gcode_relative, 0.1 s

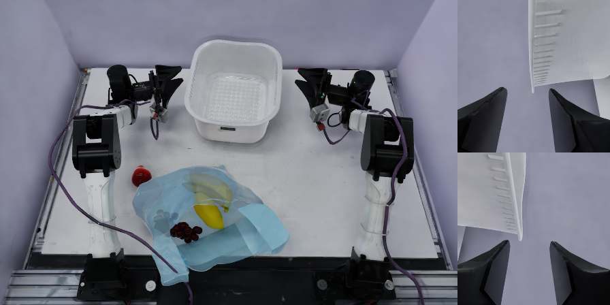R 579 -200 168, 29 96 0, -1 0 100, 46. L 600 175 155, 23 -97 -1, -2 0 -100, 44. Camera -168 12 974, 51 1 -86, 0 -100 -1

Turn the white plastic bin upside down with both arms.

T1 G91 G1 X-0.1 Y-0.1 Z0.4 A0.0 B-0.3 C0.1 S45.8
T2 G91 G1 X0.0 Y0.0 Z0.0 A0.0 B0.0 C0.0 S43.7
